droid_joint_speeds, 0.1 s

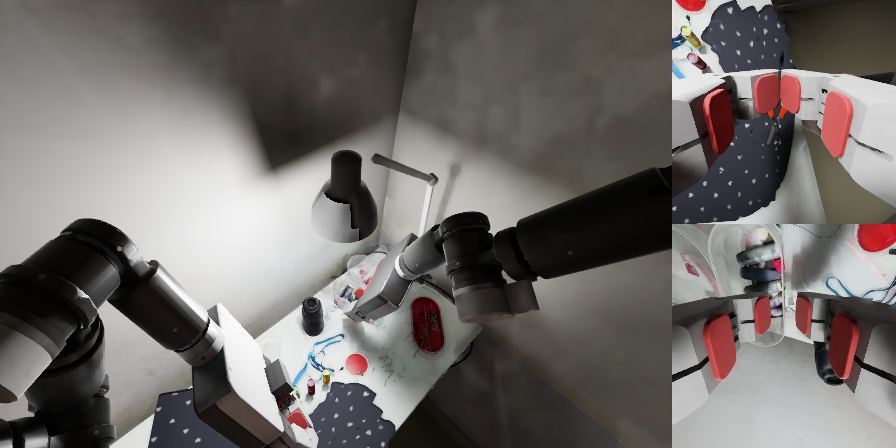R joints 1 99 124 73 86 -20 35, 470 -59 81, 28 27 -92, -84 54 -10, 30. L joints -112 -115 155 -125 -37 131 -37, 183 36 165, -17 -38 -91, -88 -36 31, 7. Torso joints 118. Base. Camera 77 -1 757, 69 -2 -72, -1 -100 1

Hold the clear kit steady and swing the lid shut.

[0.08, -0.06, 0.23, 0.04, 0.11, -0.21, -0.19, 0.72, 0.00, 0.00, 0.00, 0.00, 0.00, 0.00, 0.00, 0.94, 0.000, 0.000, 0.000, 0.00]
